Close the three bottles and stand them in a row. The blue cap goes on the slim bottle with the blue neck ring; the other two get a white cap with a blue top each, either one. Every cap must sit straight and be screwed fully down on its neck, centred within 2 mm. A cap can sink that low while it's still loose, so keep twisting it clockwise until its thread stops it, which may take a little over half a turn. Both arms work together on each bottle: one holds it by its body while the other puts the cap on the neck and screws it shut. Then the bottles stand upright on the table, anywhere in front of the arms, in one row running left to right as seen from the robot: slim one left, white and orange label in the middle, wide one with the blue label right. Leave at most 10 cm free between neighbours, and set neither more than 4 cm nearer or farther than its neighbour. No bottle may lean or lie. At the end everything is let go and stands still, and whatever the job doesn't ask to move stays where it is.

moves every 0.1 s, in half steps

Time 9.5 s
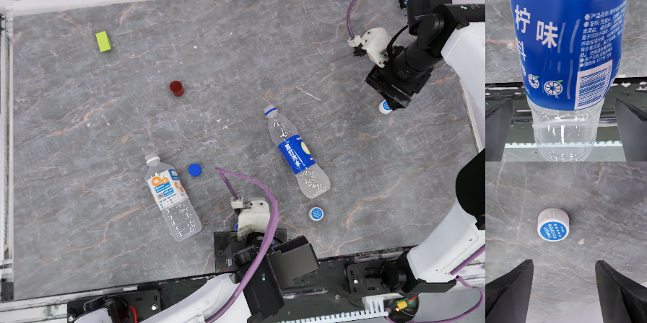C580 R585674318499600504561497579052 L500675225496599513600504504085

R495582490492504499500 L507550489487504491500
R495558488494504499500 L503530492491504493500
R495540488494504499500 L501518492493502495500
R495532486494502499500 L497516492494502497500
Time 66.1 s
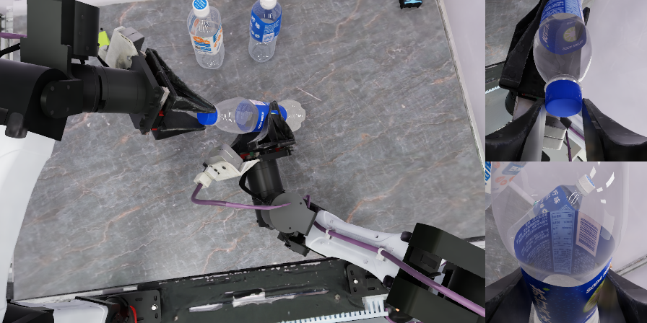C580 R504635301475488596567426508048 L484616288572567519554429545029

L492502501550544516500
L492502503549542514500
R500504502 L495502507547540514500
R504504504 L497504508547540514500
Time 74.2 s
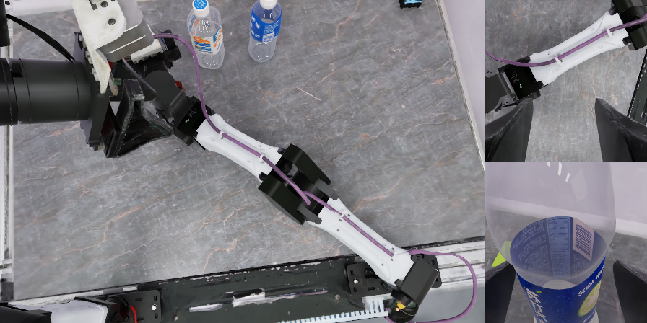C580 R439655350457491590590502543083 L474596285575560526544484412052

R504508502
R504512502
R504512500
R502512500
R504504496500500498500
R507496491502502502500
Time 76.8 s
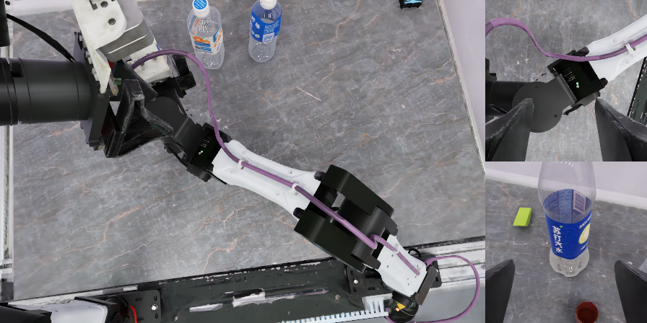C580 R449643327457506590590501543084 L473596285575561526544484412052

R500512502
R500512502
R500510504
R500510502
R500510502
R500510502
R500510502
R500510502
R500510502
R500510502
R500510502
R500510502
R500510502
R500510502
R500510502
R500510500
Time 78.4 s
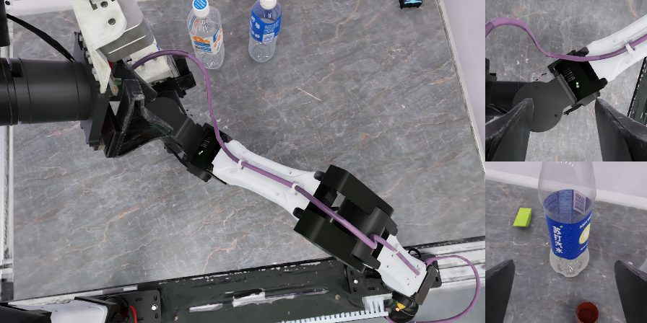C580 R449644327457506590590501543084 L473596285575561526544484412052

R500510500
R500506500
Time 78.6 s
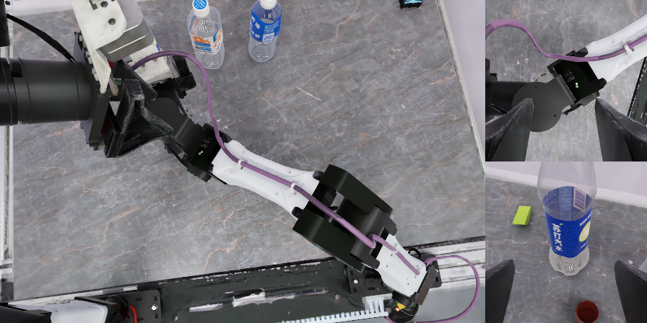C580 R449644327457506590590501543084 L473596285575561526544484412052

done
